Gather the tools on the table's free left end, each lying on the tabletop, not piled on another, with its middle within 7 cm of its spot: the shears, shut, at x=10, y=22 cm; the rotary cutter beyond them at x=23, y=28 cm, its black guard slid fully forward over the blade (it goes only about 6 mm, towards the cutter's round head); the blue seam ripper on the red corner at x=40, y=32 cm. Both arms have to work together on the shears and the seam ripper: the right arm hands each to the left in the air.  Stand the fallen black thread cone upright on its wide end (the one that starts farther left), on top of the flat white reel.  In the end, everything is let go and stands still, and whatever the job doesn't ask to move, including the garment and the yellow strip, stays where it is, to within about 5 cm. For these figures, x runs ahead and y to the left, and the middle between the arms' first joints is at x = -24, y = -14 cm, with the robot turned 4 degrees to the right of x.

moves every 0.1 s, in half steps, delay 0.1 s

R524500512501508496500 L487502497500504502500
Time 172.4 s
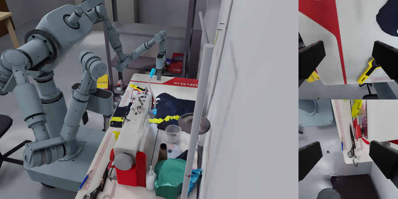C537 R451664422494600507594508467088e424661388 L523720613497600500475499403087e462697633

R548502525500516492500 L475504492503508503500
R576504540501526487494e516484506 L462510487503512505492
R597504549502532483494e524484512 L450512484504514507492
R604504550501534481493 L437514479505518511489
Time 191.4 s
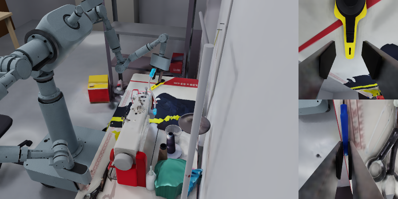C537 R426740400504600509595500468008e353626355 L516728613482596479577500436047e457699626

R500500500500500500493
R500500500500500500493
R501486498
R501472496
R505468495
R507472494
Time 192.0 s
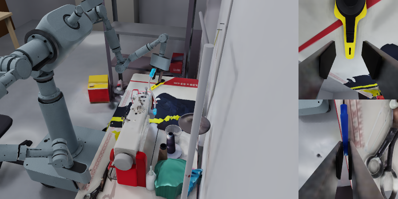C537 R426737399503600509595500468008e353624354 L516728613482596479577500436047e457699626

R505484497
R502496500
hold
hold
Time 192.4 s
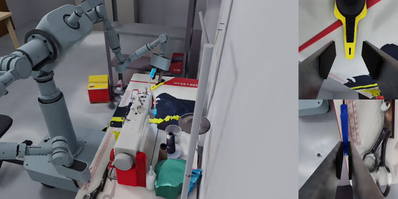C537 R427734399503600509595500468008e353624354 L516728613482596479577500436047e457699626

R509496527498510500493
R518494553497518503493
R531492591495526503493
R540490616493534506493
R548488632495536505493 Le503500518
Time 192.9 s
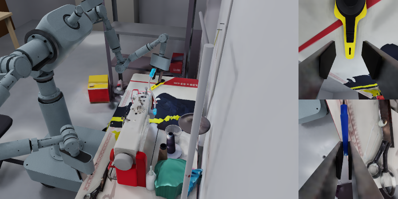C537 R430733411500600504587502452008e360640358 L516728613482596479577500436047e457699626

R548488632495536505493 Le503500520
R540490632498526500493
R529494637503520497493
R517498632506516499493
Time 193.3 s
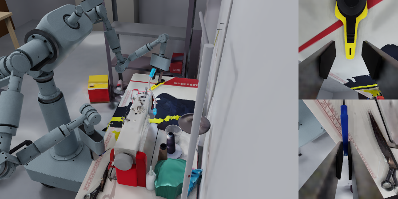C537 R437732438497600501572503431008e383667372 L516728613482596479577501436047e457699628

R514500635506512499493e570582596
R514502635505510497493e563576602
R516500636509508494493 Le503500518
R517498632511504493493 Le503500520
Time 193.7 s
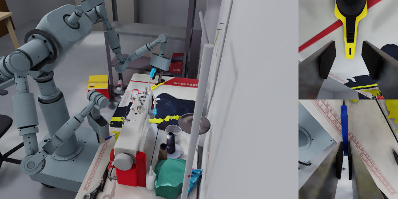C537 R441732465500600505565504424008e398682391 L516728613482596479577500436047e457699628

R519498631511500493493
R522498633510498491493 L499492494
R522498633510498491493 L499486490502500500500
R521496631511498493493e544516592 L500480484503500497500
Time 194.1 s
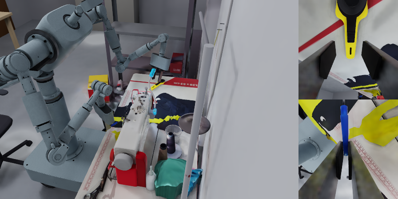C537 R445732489505599511564505424008e406690409 L516728613482596479577501436047e457699630

R521496631511498493493e541510589 L499474480505500497500
R524496628510498491493 L498468476507500494500
R521496631510498491493 L499462473507500494500e513494495
R530496626510498491493 L498460468507502494500e516492492
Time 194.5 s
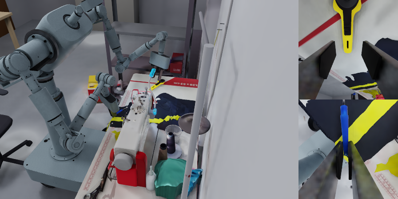C537 R450731516511598519565507425008e414693428 L515722610485597483577501436047e459698627

R540496624510498491493 L497458466508502492500
R556494616511496487493 L493464458508502492500
R567492609513494484493 L491470455508502492500
R584492594512494482493 L486478452508502492495
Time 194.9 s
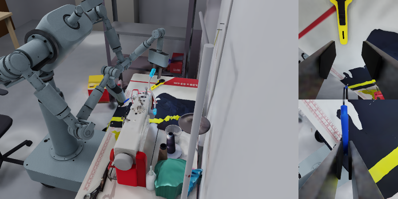C537 R461731545519594528567508426008e419693448 L514713601490599490577501436047e461697621

R592490586513492480493 L481486449510500491495
R598490578513492480493 L480494454508500492494
R602492575512494481493 L481502457507502494495
R601492571512494481493 L483508467505502497495e492506500
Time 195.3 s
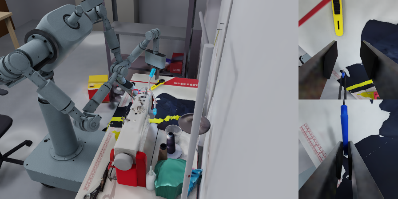C537 R478729562529588537572505431008e423690456 L511710593496600496577501436041e460696616

R598490570512494482493 L484510471505502497500e493506506
R575494553509496487493 L487508481
R553494538506496490493 L490506484501500498500
R525498518e514486507 L494506491
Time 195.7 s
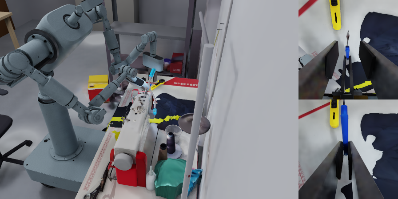C537 R499727576539580546575501434008e428685464 L508712586499600500577501436037e458697614

R505498505e510492498 L495504497
hold
hold
hold
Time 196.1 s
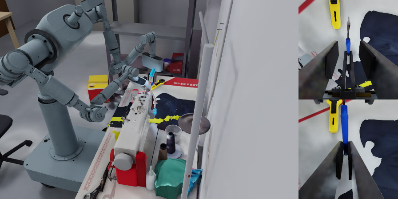C537 R502727578540579547576500435008e429683465 L508712586499600500577500436037e457698614

L498520499
L498538499
L494540501
L494536501
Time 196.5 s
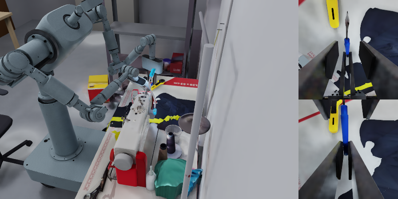C537 R502727578540579547576500435008e429683465 L508716585500600499577500436037e455699616

L496534501
L498530500
L498516500500500500463
L498506500500500500463e504502517
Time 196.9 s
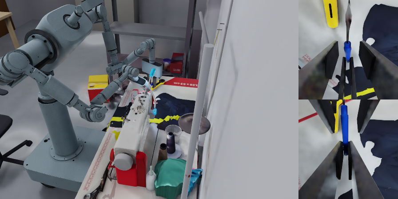C537 R502727578540579547576500435008e429683465 L507722585500600499577500436028e452701618

L498502499500500500481e506500515
L499500502500500500491
L500500500500500500491
L500500500500500500491
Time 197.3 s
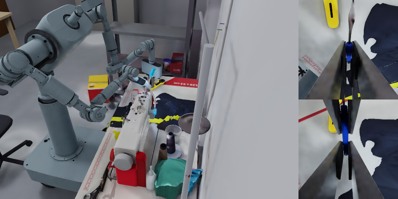C537 R502727578540579547576500435008e429683465 L507723585500600500577500436010e452701620

hold
R502500500500500500527
R502500500500500500527
R500500500500500500515
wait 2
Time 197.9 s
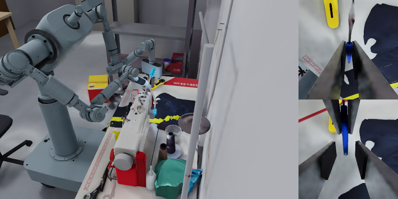C537 R502727578540579547576500435034e429683465 L507723585500600500577500436010e452702620

hold
R486480487
R472462472
R442472451496502509500 L522502515496490501491
R413490435490504517500 L544506528492480502491
R404502432488504519508 L570506548486466503491
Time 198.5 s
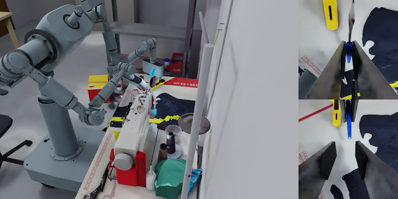C537 R492721570537582544575502434034e429685459 L510723587499600497580499440010e453701621

R398510433489502521508 L590508562483458504491
R397514429489504521506e485514456 L600508569483454504491
R399514427489504521500 L600508569483454504491
R410514416487504522506 L601506571483454504491
